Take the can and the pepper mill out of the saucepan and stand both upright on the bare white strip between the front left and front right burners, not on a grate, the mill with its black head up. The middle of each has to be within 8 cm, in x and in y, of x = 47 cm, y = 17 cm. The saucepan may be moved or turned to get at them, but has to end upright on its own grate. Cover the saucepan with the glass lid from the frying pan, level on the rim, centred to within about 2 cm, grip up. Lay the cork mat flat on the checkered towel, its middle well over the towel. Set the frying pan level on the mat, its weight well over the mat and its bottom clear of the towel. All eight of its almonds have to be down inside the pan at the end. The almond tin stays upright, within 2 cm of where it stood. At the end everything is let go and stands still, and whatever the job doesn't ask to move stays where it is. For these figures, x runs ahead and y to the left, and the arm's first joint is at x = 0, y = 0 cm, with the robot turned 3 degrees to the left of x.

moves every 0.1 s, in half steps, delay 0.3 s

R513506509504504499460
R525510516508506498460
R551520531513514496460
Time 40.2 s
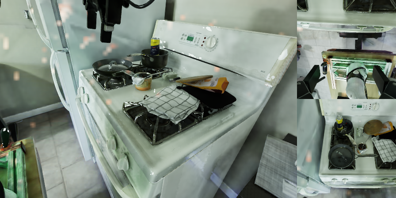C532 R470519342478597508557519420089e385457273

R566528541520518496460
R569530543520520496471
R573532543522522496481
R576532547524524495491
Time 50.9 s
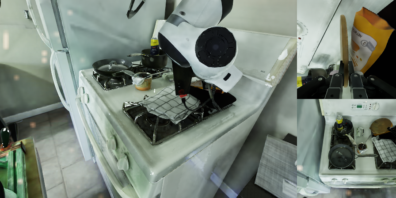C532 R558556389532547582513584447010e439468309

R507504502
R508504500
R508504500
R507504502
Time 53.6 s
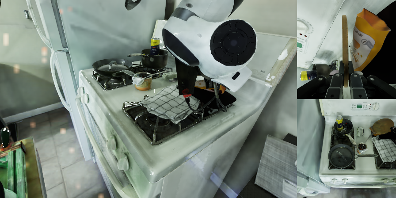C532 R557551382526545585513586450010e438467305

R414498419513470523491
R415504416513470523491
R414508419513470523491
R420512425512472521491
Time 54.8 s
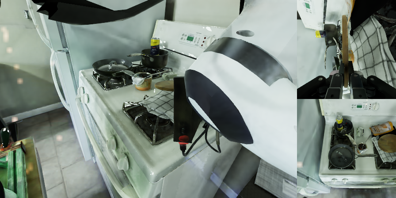C532 R533556352488532594505595468010e443467294

R477522492503494503491
R481512493502494501514
R482512495502496501513
R483514499489496499524
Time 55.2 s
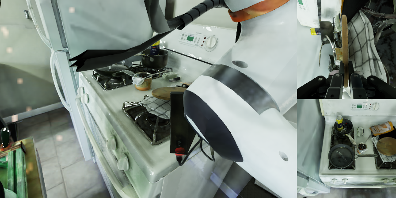C532 R532564351486532594505595469010e446470294

R482516501479496498514
R483516505463496496519
R480510510453496495511
R478500509446498495508
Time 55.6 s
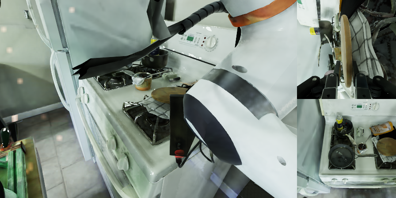C532 R531566351486533593505594467027e446470295

R476494505444498493500
R474492497446500493500
R472494489446502495500
R472498475453502495500
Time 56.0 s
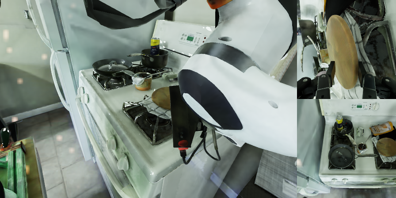C532 R532570353486550585509586451043e443468297

R474500468462502497500
R473500466473502500500
R475500465482502501500
R475500465486502502500
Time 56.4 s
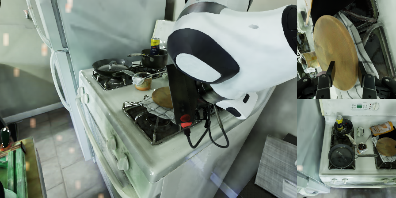C532 R533569353489574567514568428043e436464299

R477500465488502503500
R475498465490502503500
R477496469490502503500
R474496476492500502500
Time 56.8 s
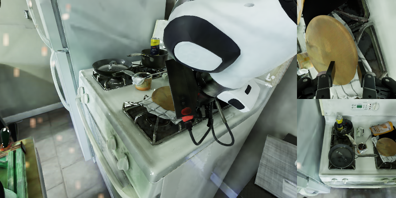C532 R533569350490579560514561422043e433463298

R474496481494500502500
R473498485
R473500485
R473500487
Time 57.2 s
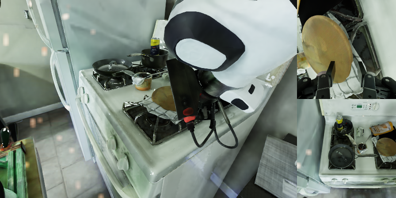C532 R533569348491581558514559420043e433463298

R473500487
R476498490
R483496492
R491496496
hold
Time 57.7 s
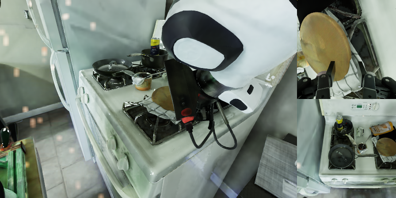C532 R532570347490582557514558420043e432462297

hold
R504502501
R504504501
R504504501
